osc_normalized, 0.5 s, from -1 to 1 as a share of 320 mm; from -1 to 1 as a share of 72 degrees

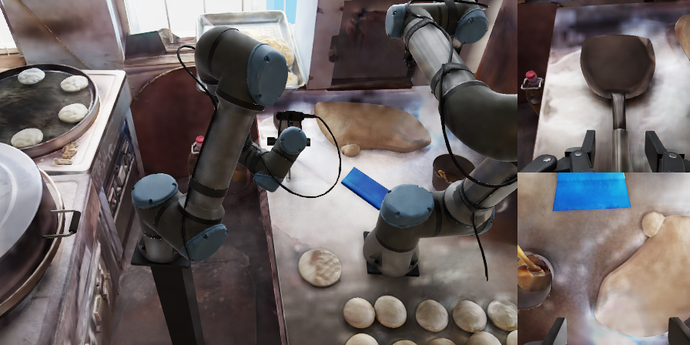R 384 -393 304, 4 4 -100, 72 69 6, 86. L 412 -19 34, 75 3 -66, 4 -100 0, 48. Camera -788 1 1102, 70 5 -71, 7 -100 0

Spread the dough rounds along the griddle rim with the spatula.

[0.000, 0.000, 0.000, 0.000, 0.000, 0.000, -0.96, -0.164, -0.007, 0.279, 0.002, 0.003, 0.000, -0.93]
